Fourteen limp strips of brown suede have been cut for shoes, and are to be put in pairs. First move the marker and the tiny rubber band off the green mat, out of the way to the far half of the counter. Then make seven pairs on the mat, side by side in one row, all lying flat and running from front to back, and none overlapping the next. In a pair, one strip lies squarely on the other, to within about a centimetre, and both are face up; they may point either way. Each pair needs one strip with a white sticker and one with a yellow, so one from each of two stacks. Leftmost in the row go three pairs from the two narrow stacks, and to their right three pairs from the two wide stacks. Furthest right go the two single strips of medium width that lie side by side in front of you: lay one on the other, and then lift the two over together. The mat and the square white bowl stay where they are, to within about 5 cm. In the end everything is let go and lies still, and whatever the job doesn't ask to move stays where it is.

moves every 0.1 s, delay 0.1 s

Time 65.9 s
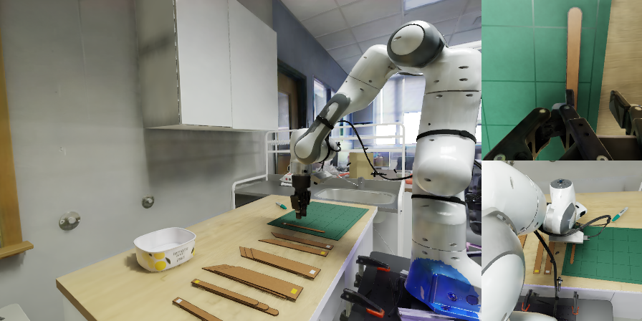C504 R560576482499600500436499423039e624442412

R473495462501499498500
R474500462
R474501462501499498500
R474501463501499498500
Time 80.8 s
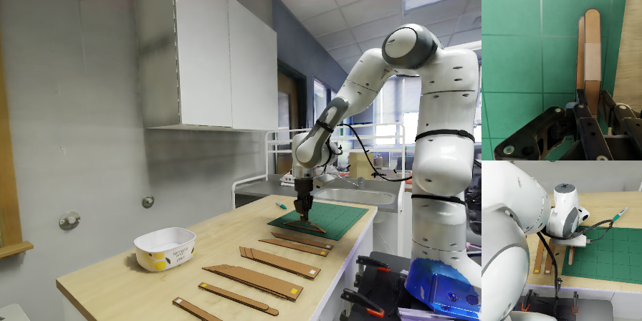C504 R564582484501600499435500424016e622442415

R495513511
R495513510
R495514510
R495512510
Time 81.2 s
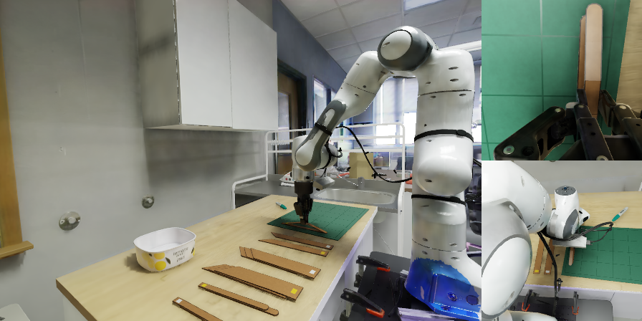C504 R564584484501600499435500424016e620443417

R495511510
R495509509
R495507509
R495506509
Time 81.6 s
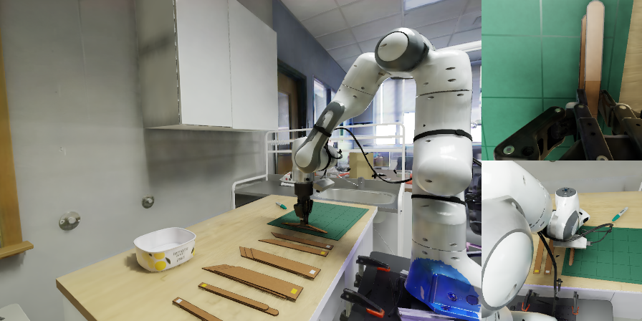C504 R564586484501600499435500424016e619443417

R494505509
R495505508
R496504506
R497502505
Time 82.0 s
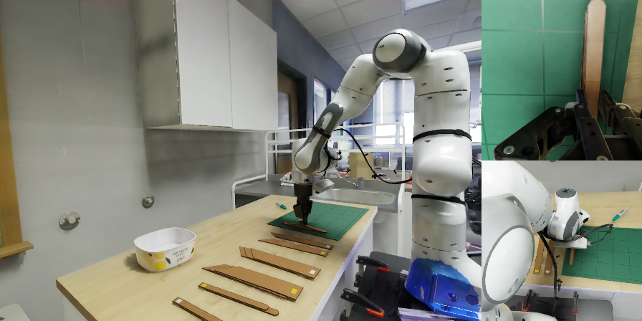C504 R564587486500600500435500424016e618444418

R498501503
hold
hold
hold
